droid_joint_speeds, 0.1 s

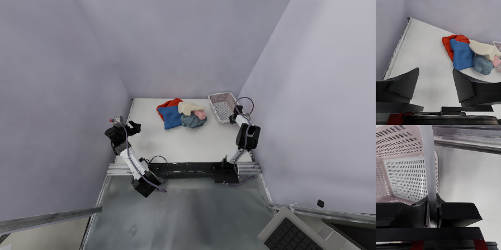R joints -14 101 66 -22 16 65, 410 -426 75, 44 -39 -81, -90 -18 -40, 11. L joints 42 41 36 -17 42 -5, 258 380 229, 96 -4 -27, 5 -94 33, 88. Camera -178 16 957, 52 -3 -85, -2 -100 3

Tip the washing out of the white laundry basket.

[0.01, 0.00, 0.00, 0.00, 0.01, 0.01, 1.00, 0.00, 0.00, 0.00, 0.00, 0.00, 0.00, 0.00]
